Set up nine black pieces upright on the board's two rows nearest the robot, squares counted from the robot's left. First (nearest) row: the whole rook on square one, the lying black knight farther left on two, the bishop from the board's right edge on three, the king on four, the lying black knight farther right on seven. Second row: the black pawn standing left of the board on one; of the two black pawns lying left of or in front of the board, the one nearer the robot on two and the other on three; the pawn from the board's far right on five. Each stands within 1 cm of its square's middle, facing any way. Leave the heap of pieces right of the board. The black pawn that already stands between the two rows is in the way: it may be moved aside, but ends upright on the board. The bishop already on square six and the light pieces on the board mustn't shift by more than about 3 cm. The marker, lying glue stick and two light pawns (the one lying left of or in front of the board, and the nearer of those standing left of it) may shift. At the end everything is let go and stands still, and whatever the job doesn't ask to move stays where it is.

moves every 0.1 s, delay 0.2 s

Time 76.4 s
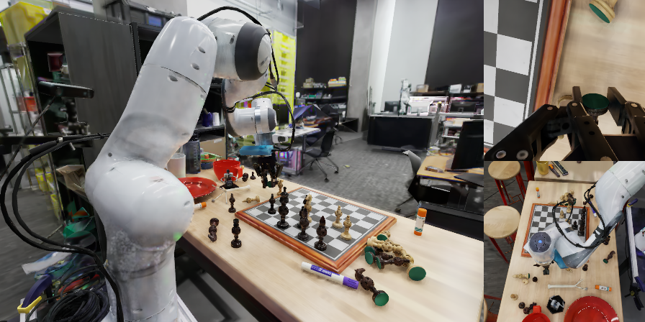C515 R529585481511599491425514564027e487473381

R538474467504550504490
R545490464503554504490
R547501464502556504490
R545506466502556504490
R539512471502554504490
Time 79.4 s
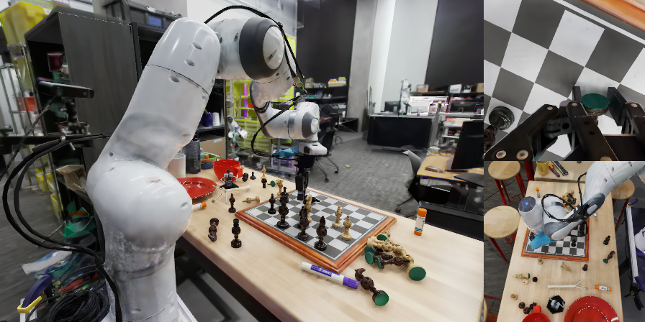C515 R556592459495599488544513589027e494476379

R499499501501500500525
R499499500500499500518
R500494499500499500506
R500490499
R505479497502499504500
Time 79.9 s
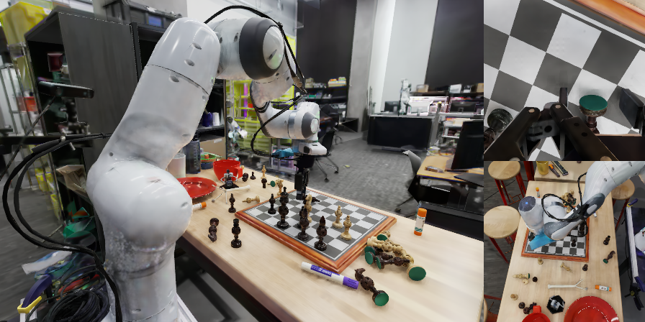C515 R555592460494599489545512589052e494476379

R509469495505500508500
R522468487511501518500
R534471480517501527500
R543478475521502533500
R548484476523502536500
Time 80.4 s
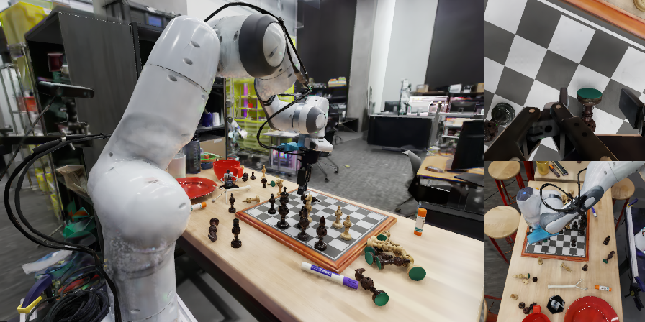C515 R557585459484599497544510589052e496476376

R548490482524502538500
R547493488525501539500
R542497494524501537500
R539500497523501535500
R525505502517501524500
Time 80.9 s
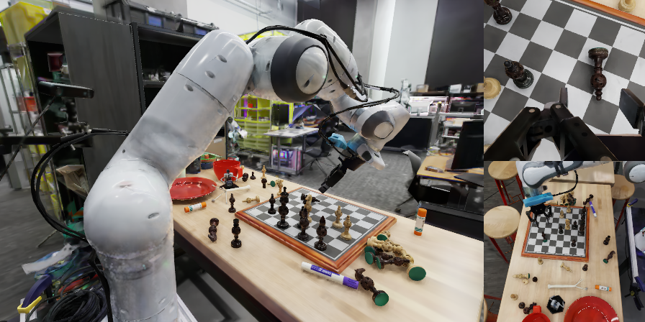C515 R571578448442578524544505590052e514488368

R513508506511501515500
R505504506506500507500
R501496505502499503500
R501490502
R502490499
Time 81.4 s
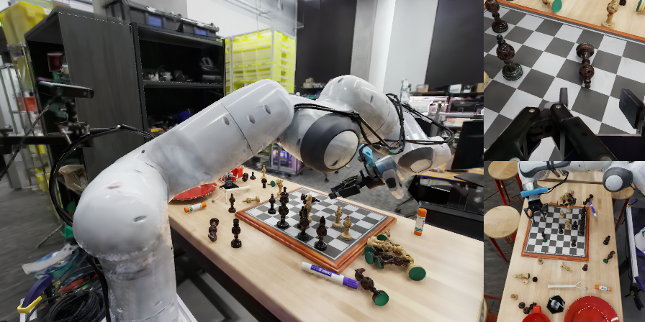C515 R578582448425555538545500589052e529513366

R501493497
R501496496
R501498496
R502499496
R502500497
